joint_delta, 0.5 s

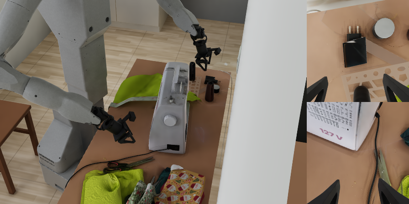R joints -3 -49 40 90 -24 -18 20, 485 -232 109, 45 50 -74, 77 -64 4, 51. L joints 2 57 -30 -86 85 39 -29, 493 485 117, 33 7 -94, 19 -98 -1, 75. Torso joints -65. Base. Camera 1281 -1222 1347, -44 64 -63, 83 56 0

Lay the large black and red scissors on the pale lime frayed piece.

R425482533450533444597499 L500500500500500500500501 B500500500
